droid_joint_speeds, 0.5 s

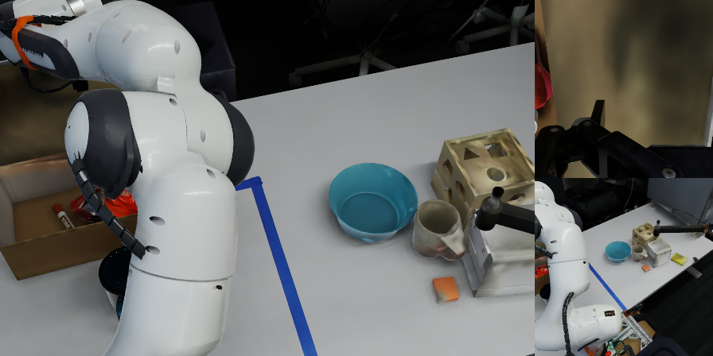R joints -28 46 42 -77 -36 124 108, 788 27 235, 23 2 -97, 97 -1 23, 89. Camera -249 -48 1129, 59 -18 -79, -29 -96 0

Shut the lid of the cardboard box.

[-0.41, -0.69, 0.22, -0.73, 0.51, 0.01, -0.18, 0.00]
